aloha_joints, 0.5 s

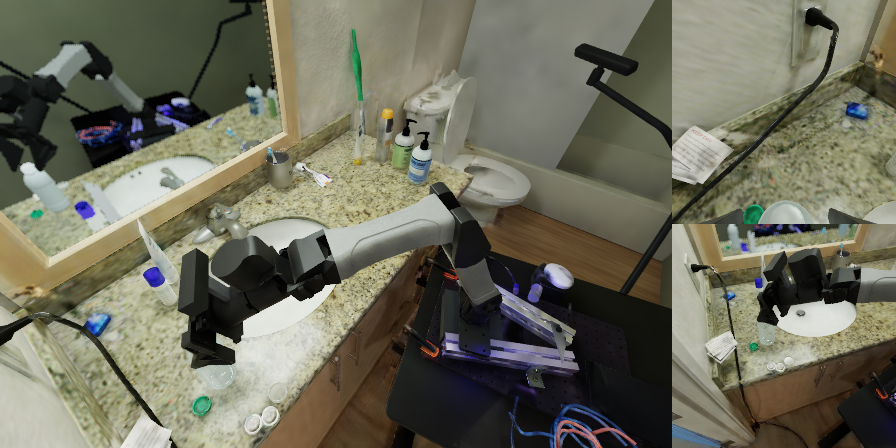R joints 32 120 108 -15 0 0, 512 316 154, 77 47 -44, 52 -85 0, 74. Camera 224 480 671, 20 -68 -70, -96 -28 0
[0.556, 2.087, 1.893, -0.261, 0.006, -0.002, 1.00]

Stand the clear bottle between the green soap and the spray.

[0.556, 2.087, 1.890, -0.258, 0.006, -0.002, 0.38]
